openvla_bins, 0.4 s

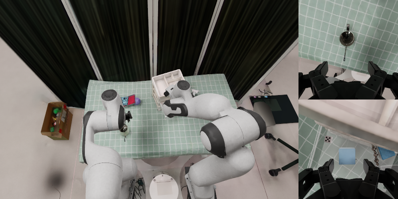R 169 50 1240, -5 39 92, 79 -54 27, 60. L -168 140 1048, 2 49 87, 94 -29 14, 80. Camera 1233, -2 -49 -87

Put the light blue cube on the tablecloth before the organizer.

128 129 131 128 128 128 180 128 128 128 128 128 128 239
